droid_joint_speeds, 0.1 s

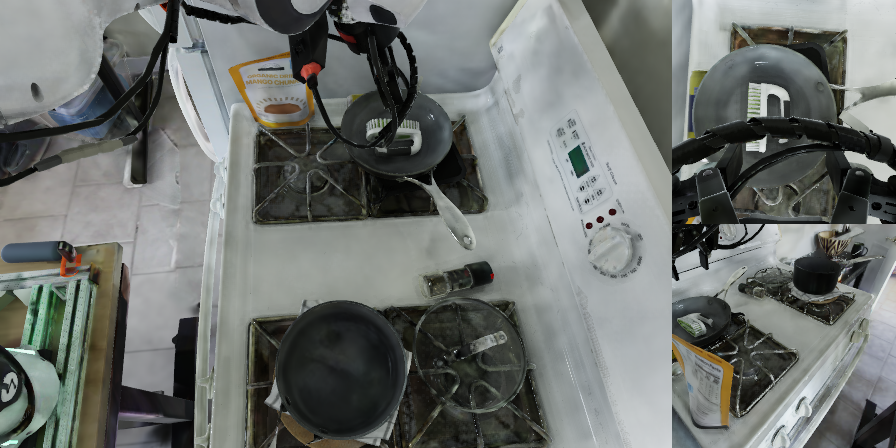R joints 7 29 28 -77 -27 119 39, 700 327 211, 34 0 -94, 0 -100 0, 67. Camera 557 -130 687, 6 45 -89, 99 -12 0

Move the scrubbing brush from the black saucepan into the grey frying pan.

[0.02, 0.01, -0.01, 0.03, -0.01, -0.04, 0.02, 0.00]
